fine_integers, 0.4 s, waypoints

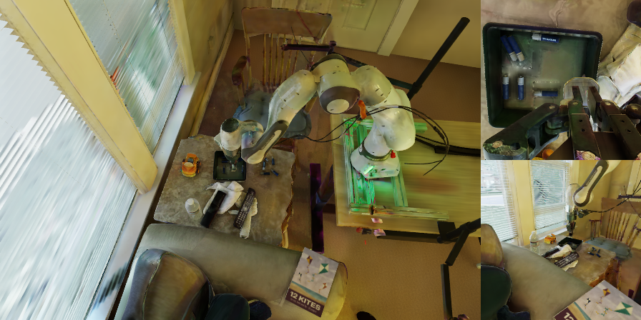R 620 60 145, -2 2 -100, -13 99 2, 13. Camera 519 729 1494, 5 -46 -89, -100 -10 0
61959,5971,14484,1982,-31185,-279,1324

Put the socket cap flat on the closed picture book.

48453,16403,19893,1980,-31312,-105,16
